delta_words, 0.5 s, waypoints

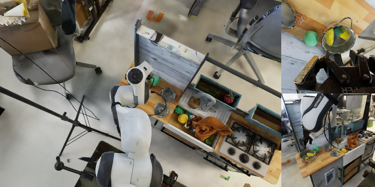R -16 1168 429, 2 94 34, -100 1 4, 63. Camera 1311, 0 96 27, 100 0 0

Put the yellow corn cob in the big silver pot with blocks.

R left 1 up 17 near 18 cw 1 open 26
